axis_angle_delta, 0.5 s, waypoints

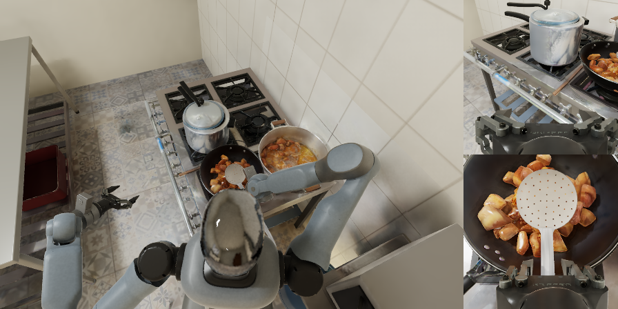R 396 -45 113, 34 17 -92, 46 -89 0, 45. L 303 459 239, 76 -30 -58, -37 -93 -1, 103. Camera -139 0 1210, 57 2 -82, 7 -100 2

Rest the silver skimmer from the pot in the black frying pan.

right position: -1.0 -0.4 7.8; rotation: 0.75 -0.12 0.65 0.3; gripper: 4.5
